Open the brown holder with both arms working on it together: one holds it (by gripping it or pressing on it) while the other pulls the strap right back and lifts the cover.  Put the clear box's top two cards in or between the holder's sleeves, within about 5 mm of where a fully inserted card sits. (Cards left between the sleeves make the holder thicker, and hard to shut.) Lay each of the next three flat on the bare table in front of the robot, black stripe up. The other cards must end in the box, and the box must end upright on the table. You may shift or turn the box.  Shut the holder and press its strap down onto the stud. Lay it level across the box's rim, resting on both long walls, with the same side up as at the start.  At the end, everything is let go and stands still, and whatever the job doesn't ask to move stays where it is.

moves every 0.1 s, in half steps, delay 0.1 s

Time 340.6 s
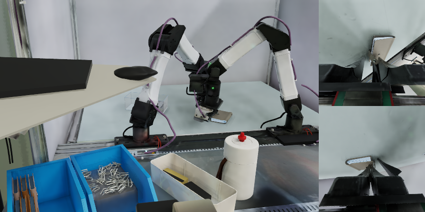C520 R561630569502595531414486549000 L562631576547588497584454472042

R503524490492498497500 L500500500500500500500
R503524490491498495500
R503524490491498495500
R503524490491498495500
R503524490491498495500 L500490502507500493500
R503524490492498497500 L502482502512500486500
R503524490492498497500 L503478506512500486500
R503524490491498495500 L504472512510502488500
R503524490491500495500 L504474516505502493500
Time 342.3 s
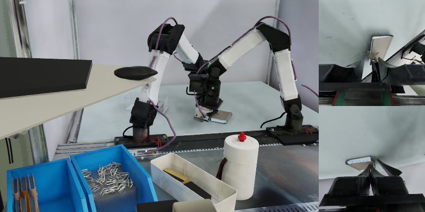C520 R561630569502595531414486549000 L562630576549587497583452471042

R503524490491500495500 L514484528511502492500
R503524490492498497500 L514484528511502490500
R503524490491498495500 L514484528511500492500
R503524490491498495500 L514486528511500492500
R503524490491498495500 L514488526509498493500
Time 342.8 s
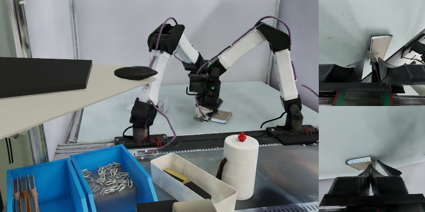C520 R561630569502595531414486549000 L562630576550587497582452470042

R503524490491498495500 L511492521507498495500
R503524490491498495500 L508496515505498495500
R503524490491498495500 L505498509506500497500
R503524490491498495500 L505498505
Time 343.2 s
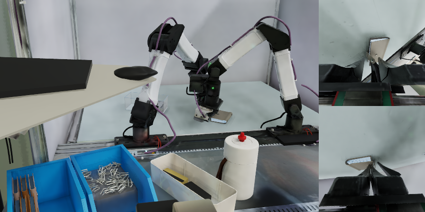C520 R561630569502595531414486549000 L563629578551586499582451469042

R503524490491498495500 L503498504
R503524490492498497500
R503524490492500497500
R503524490491498495500
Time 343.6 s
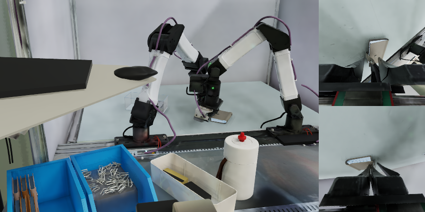C520 R561630569502595531414486549000 L564628579552585501581451468042

R503524490491498495500 L503502495
R503524490491498495500 L507502495
R503524490491498495500 L511502492
R503524490492498497500 L511502492
R503524490491498495500 L513502492
R503524490491498495500 L515502490
R503524490491498495500 L513502492
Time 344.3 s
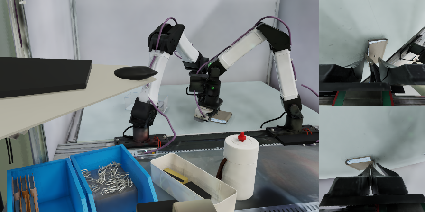C520 R561630569502595531414486549000 L565628579553585501581450467042

R503524490492498497500 L511502494
R503524490491500495500 L511502494
R503524490491498495500 L511502494
R503524490491498495500 L511502494
R503524490491498495500 L511502494
R503524490491498495500 L509502495
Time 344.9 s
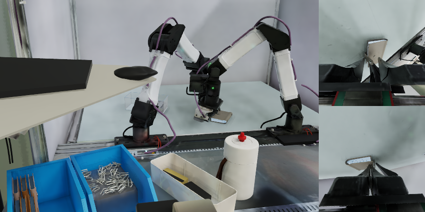C520 R561630569502595531414486549000 L565628579552586501581451468042

R503524490492498497500 L507500495
R503524490492498497500 L506498497
R503524490491498495500 L506496497
R503524490491498495500 L506498497
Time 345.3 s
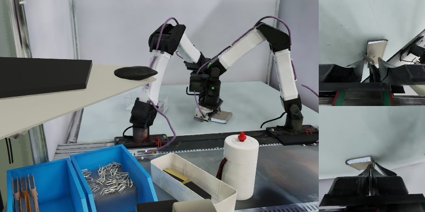C520 R561630569502595531414486549000 L566629578551586502582452469042

R503524490491498495500 L506496497
R503524490491498495500 L506496497
R503524490492500497500 L506496497
R503524490491498495500 L506496497
R503526490491498495500 L506496497
R503524490491498495500 L504496497
R503524490491498495500 L504496497
R506528489491500495500 L510494497497502494500
R509530491489502496500 L515492494497502492500
R509530491489502496500 L521490493497504490500
R509530491489502496500 L525486490496504488500
R517556479481502493500 L532482487496506484500
R526582470472504488500 L540476482495508481500
R538606458463504485500 L547470479495508477500
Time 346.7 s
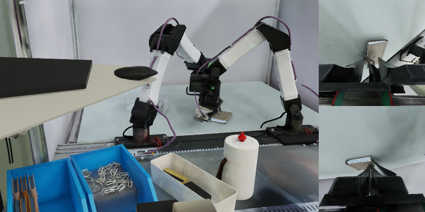C520 R561630569502595531414486549000 L566629578551586502582452469043

R549630446455506480500 L557466473494510473500
R547626449455506482500 L555466476494510473500
R546628445453508483500 L557464473492512471500
R544624445453508483500 L557464473492510471500
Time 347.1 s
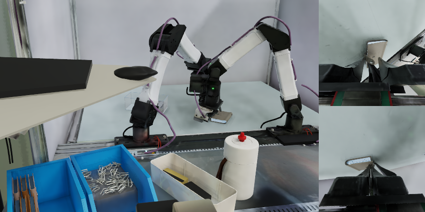C520 R561630569501595531414485549000 L566629578551586502582452469043

R544624445453506483500 L557464473494510471500
R546622445453506483500 L555464474492510471500
R536602454461506485500 L547470479495510477500
R529584463468504489500 L540474482495508479500
R522570469472504490500 L534478485495506481500
R520566471474502490500 L532480485495506482500
R519562475476502489500 L530482487496506484500
R521556477480502489500 L529482488496506484500
R517550479482502490500 L527484488496504484500
R515546482482502490500 L527484488496504486500
R514540484485502492500 L525484490496504486500
R512536486487500492500 L523486491496504486500
R510530488489500494500 L523486491496504488500
R508526489491500493500 L521486491496504488500
R509526491489500494500 L521486491496504488500
R509528491489500494500 L521486491496504488500
R508528489489500494500 L521486491496504488500
R508528489489500494500 L521486491496504488500
R508528489489500494500 L521488491496504488500
R508528489489500494500 L521486491496504488500
R509528491489500494500 L521488491496504488500
R509528491489500494500 L521488491496504488500
R508528489489500494500 L521488491496504488500
R508528489489500494500 L521488491496504488500
R509528491489500494500 L521488491496504488500
R509528491489500494500 L521488491496504488500
R508528489489500494500 L521488491496504488500
R517552481482502490500 L525484490496504486500
R526574474476504489500 L530482487496506484500
R535596464468504487500 L540478482495506481500
R546616455459506482500 L547472479495508477500
R553632446453508481500 L555468476494510475500
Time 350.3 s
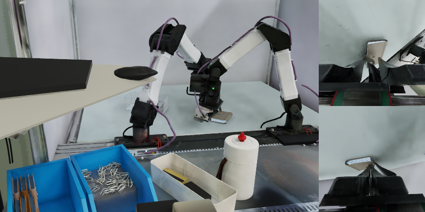C520 R561630569501595531414485549000 L566629578551586502582452469044

R551630446453508481500 L553468476494510475500
R549622446455508482500 L553468476494510475500
R559642437446510480500 L561462473494512471500
R559642437446508480500 L561462473494512471500
R559640437446508480500 L561462473492512471500
R559640437446508480500 L559462473492512471500
R559640437448508479500 L559462473492512471500
R559640437448508479500 L559462473494512471500
R559640437448508477500 L559462473492512471500
R559640437446508478500 L559462473494512471500
R559640437446508478500 L559462473494512471500
R559640437448508479500 L559462473494512471500
R557640437448508479500 L559464473492512471500
R557640437448508477500 L559462473492512471500
R559640437448508477500 L559462473492512471500
R559640437448508477500 L559462473492512471500
R500500500500500500500 L500500500500500500500
hold
R504506497
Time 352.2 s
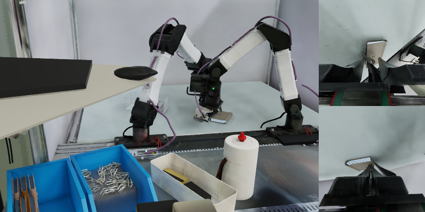C520 R561630569500595531415484550000 L567629578551586502582452469044

R502506500
R502506500
R500508500
R498508498 L497498496
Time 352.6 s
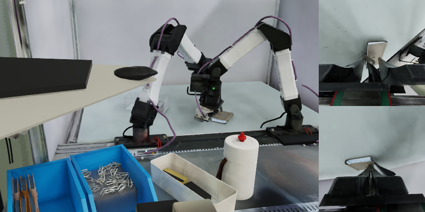C520 R561630569501595532415484550000 L568629579552586502581452468044

R498508498 L495498497
R498508498 L495498497
R499516496493500497500 L492494499493508495500
R501522494491500495500 L486488502489516492500
R504530489487500496500 L482474505485520482500
R504536487485500494500 L477462507482524476500
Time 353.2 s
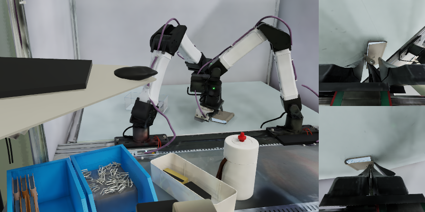C520 R562630569502595532415485550000 L568629579554584498579449467044

R504536487485500494500 L471458512486524472491
R504536487485500494500 L468462515488524473491
R504536487487500494500 L454500517492524487483
R504536487485500496500 L442532517492522497488
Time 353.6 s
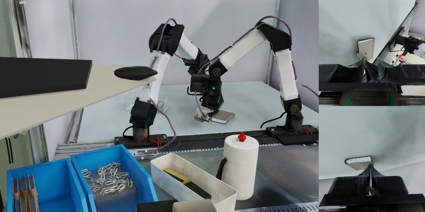C520 R562630569502595532415485550000 L571619579569571484563431464034

R504536485485500496500 L442552515495514509491
R504536485485500494500 L444558506500508514500
R504536485485500494500 L454554501503504518500
R504536487485500496500 L460552502507502517500
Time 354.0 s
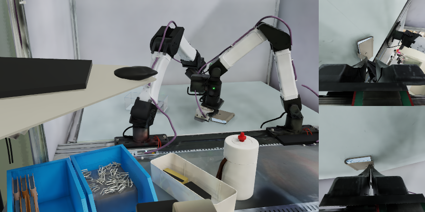C520 R562630569502595532415485550000 L570619580572565475555425463024

R504536487485500494500 L460556504505500519500
R504536485485500494500 L460560506505498519500
R504536485485500494500 L462566504505498519500
R504536485485500496500 L464568501505498521500
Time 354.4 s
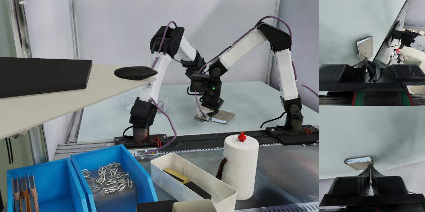C520 R562630569502595532415485550000 L570619580572564475554425462024

R504536487485500496500 L464568499505496521500
R504536487485500494500 L464568499505496521500
R504536485485500494500 L458568502503494524500
R504536485487500496500 L454566505504494526500
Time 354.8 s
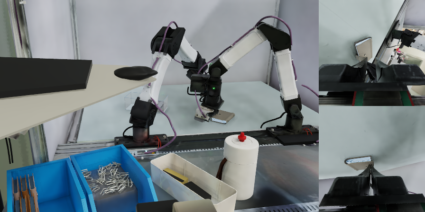C520 R562630569502595532415485550000 L572620579573563474552424461023

R504536485487500494500 L453564507504494526500
R504536485485500494500 L453564507504494526500
R504536485487500494500 L453564507504494526500
R504536485487500494500 L453564507504494526500
R504536487487500494500 L453564507504494526500
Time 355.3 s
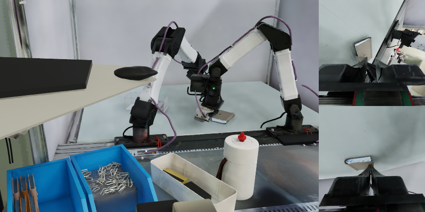C520 R562630569502595532415485550000 L572620578574562474551423461023

R504536485485500496500 L454562505504494528500
R504536485485500494500 L456558504504494530500
R504536485487500494500 L454558507504494530500
R504536485487500494500 L454558507505494532500
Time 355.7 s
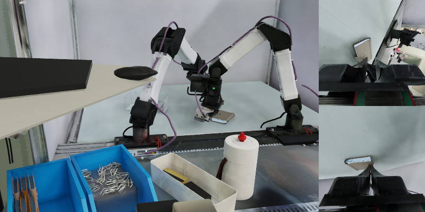C520 R562630569502595532415485550000 L573621578575560474549422461022

R504536485487500496500 L454558507505494532500
R504536487487500496500 L454558507505494532500
R504536485487500494500 L454556507505494532500
R504536485487500494500 L454556507505494532500
R504536485485500494500 L454556507505494532500
R504536487487500494500 L454556507505494532500
R504536485487500494500 L454556507505494532500
R500500500500500500500 L500500500500500500500
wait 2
L497504505
L499502506
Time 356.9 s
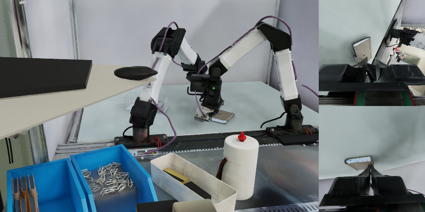C520 R562629570502595532415485550000 L572621577576559472548421462022

L499502506
L495492509504494512500
L494482513503492522500
L482476517506494525500
L473472524510496527500
L468476527513500520500
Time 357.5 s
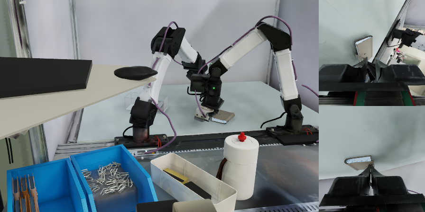C520 R562629570502595532415485550000 L570621577571565473555425463022

L468482527514502514500
L470486527514502510500
L476488526513502506500
L481492523511500504500
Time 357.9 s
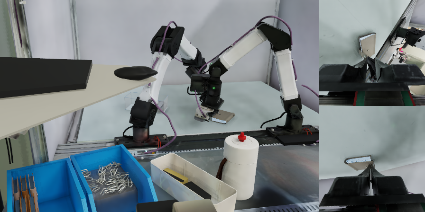C520 R562629570502595532415485550000 L567620579566570473559429461022

L485496520510500503500
R500504498 L487500520508500503500
L485504520508500503500
L485508520507500503500
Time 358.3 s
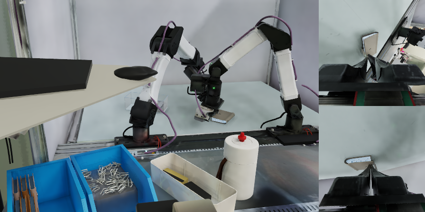C520 R562629570502595532415485550000 L564620580566571474559430460022

L489508520507500503500
L492506517507500503500
R502504500 L498504512506500501500
L500500512506500501500
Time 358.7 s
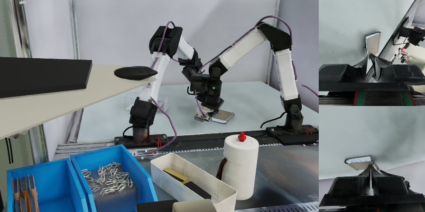C520 R562629570502595532415484550000 L562621581565571474560431460022

R502504498 L502500512506500501500
R502504498 L502500512506500501500
R502504500 L501500510506500501500
R502504500 L502500512506500501500
R502504498 L503498510
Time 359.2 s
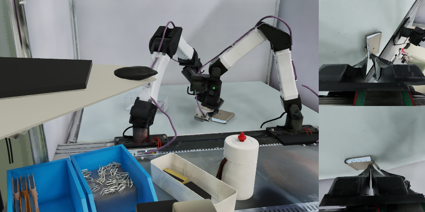C520 R562629570502595532415484550000 L562622582565572475561432459022

R502504498 L505496509
R502504498 L505494507
R502504498 L505494507
R502504498 L505494505
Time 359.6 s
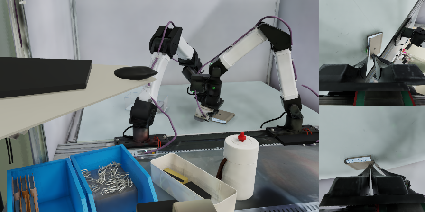C520 R562629570502595532415484550000 L562622582564573476562433459022

R502504498 L505494505
R502504498 L505494503
R502504498 L504494501
R502504498 L502494500
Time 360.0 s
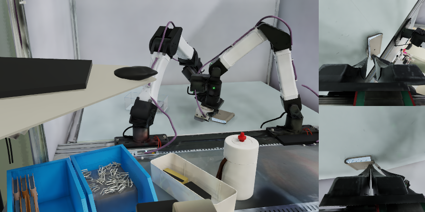C520 R562629570502595532415484550000 L562622583564573477561433458022

R502504498 L502494498
R502504498 L502496498
R502504498 L501496496
R502504498 L501496496
R502504498 L501496496
R502504498 L501496496
R502504498 L501496496
R500504498 L501496496
R502504498 L499496496
R503510495496500499500 L503500493495500497500
R505518493494500499500 L505504491493500495500
R507524491492500497500 L510506484493500495500
R508530489491502495500 L515510480493500497500
R508528489491502495500 L519512477
